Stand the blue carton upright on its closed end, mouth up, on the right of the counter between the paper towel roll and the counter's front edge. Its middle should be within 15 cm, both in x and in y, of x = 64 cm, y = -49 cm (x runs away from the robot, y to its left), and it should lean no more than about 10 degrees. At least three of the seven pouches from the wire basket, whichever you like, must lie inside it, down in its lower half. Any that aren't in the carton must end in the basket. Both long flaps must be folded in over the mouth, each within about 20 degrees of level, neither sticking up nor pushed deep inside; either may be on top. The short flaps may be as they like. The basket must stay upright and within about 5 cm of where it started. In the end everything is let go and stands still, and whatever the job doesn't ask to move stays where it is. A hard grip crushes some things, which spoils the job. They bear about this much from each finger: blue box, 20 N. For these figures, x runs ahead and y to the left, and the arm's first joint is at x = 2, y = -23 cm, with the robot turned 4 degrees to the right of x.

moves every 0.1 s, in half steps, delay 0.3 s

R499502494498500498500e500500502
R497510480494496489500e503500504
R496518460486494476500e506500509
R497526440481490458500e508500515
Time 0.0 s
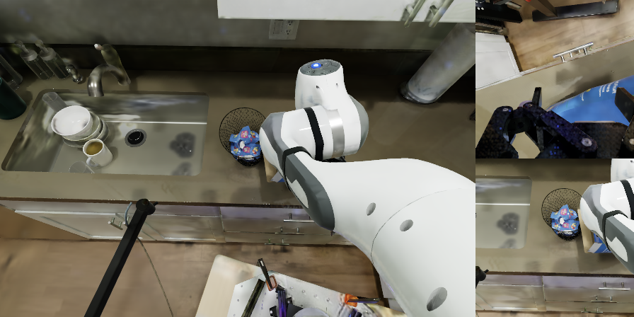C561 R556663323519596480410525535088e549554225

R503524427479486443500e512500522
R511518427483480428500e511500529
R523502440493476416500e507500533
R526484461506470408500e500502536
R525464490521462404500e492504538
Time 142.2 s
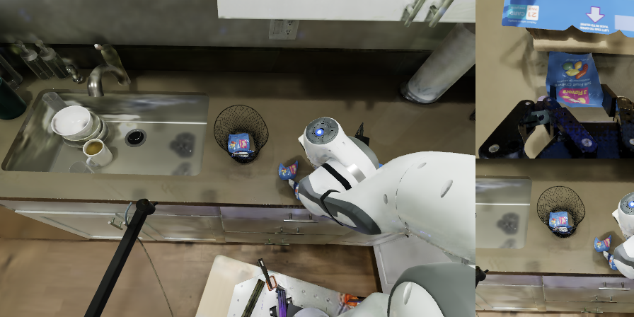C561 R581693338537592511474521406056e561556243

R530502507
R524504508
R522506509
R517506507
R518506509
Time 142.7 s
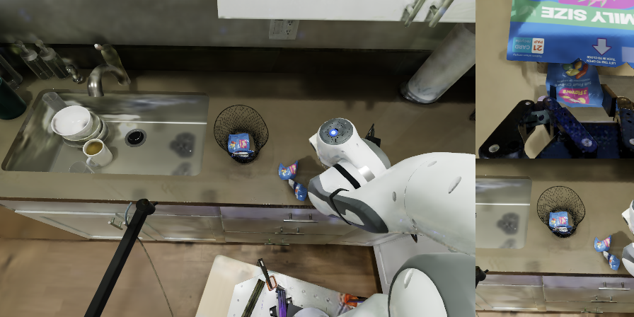C561 R588693338536593511474521406056e561556244

R520506509
R522506509
R516504510
R509502509
R506500509
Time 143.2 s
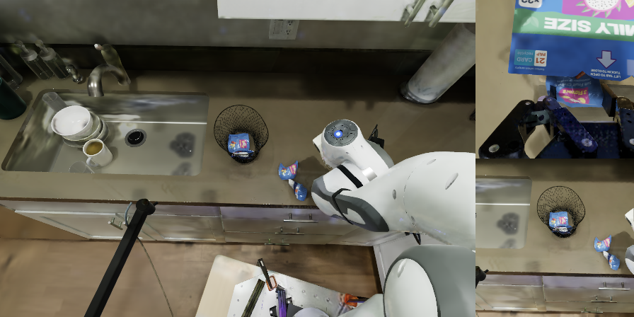C561 R590694338536593511474521406056e561556245

R504500510
R504500510503498504514
R504500510503498504513
R503500508503500504513
R503500506502500502505
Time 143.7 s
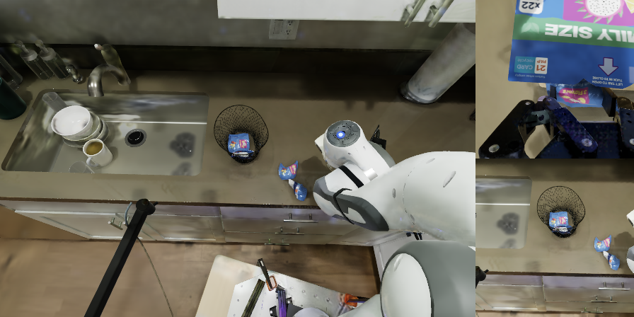C561 R591695338536593511475521406056e561556245

R503498504
hold
hold
hold
hold
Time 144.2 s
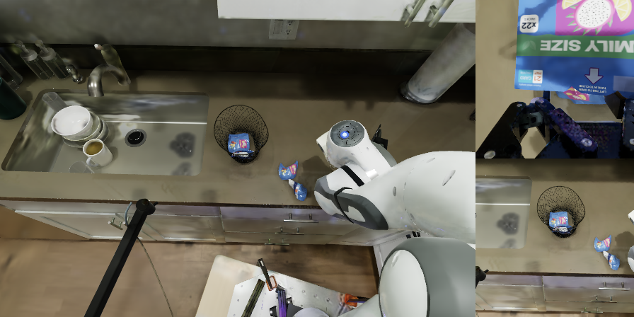C561 R592695339535593512475522406069e561556246

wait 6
R482488503
R466476503
R446466506497500507507
R432458507492502511507
R420460505490514524505
R413464502487522534500
R411478490487534534500
R411488478489540532500
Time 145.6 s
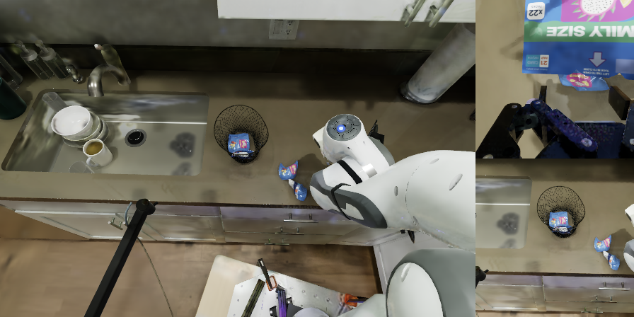C561 R585690342531594511472520406076e561556244

R410498468490546528500
R409502460490550526500
R430500467493538517500
R432500466493536517500
R434500464492536515500
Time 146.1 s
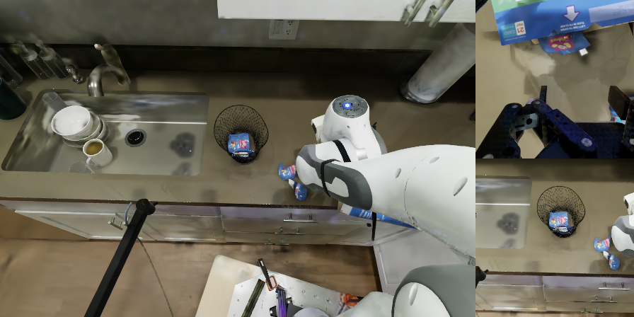C561 R572689340514599502448509415076e562555242

R433502462491536518500
R444502466492526513500
R448502468492522511500
R452502467492522511500
R450502467492520511500
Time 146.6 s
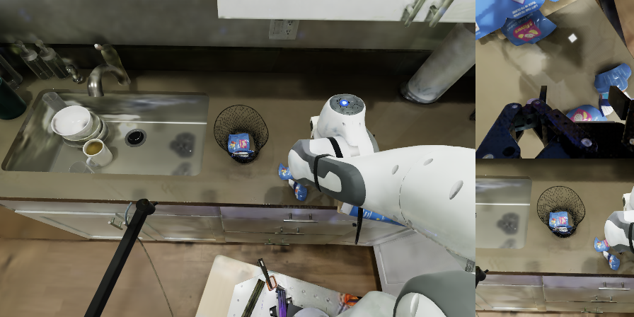C561 R565689338507600499433504426076e562555242

R453500469492520511500
R453500469491518509500
R455500469491518509500
R455500469491518509500
R459500472493550507500
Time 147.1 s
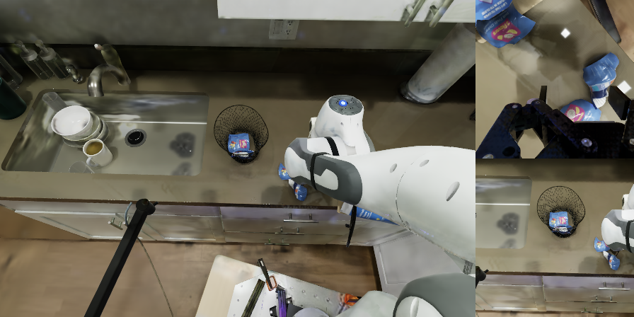C561 R561690336503600497425500434076e561555242

R465498473492580503500
R470498476492604501500
R476498475494616499500
R480498477494622499500
R484498476493624497500
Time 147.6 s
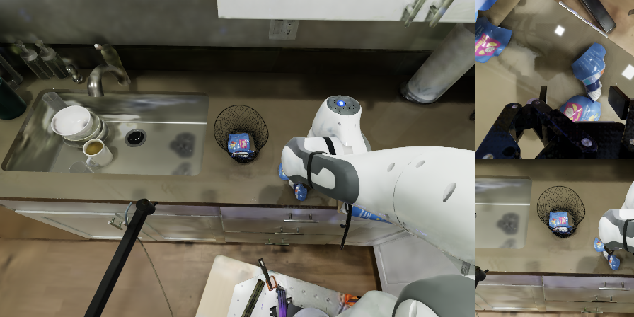C561 R558690335500600495407499462076e561555242

R484498476494590499500
R484498476494554501500
R484500476494526503500
R484500476494514503500
R484500476494508503500
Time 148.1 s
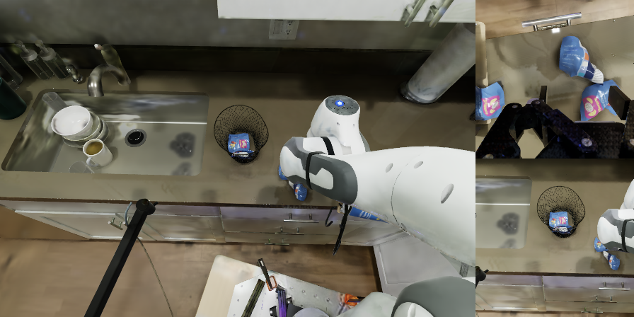C561 R557690335500600496403501524076e561555241

R484498476494506503500
R485498480494504503500
R490496485
R495498493
hold
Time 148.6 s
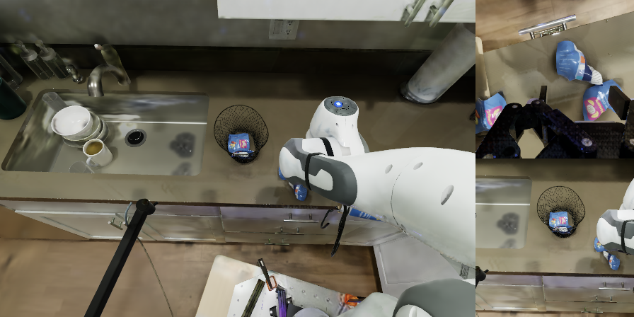C561 R556690334500600494404501529076e561555241

hold
hold
hold
hold
R500518500
